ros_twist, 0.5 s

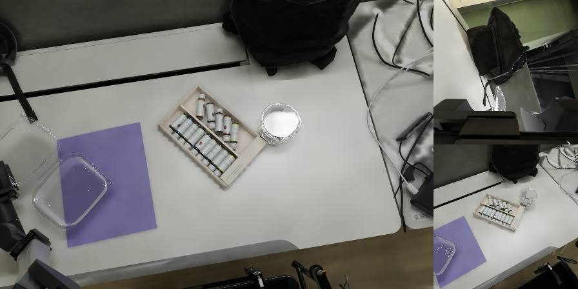R 568 365 108, 95 24 21, -13 -31 94, 62. Camera 251 -164 1089, 27 -5 -96, -18 -98 0

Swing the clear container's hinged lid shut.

twist: {linear: {x: -0.010, y: -0.008, z: 0.053}, angular: {x: 0.53, y: -0.22, z: -0.28}}
gripper: {position: 0.056}
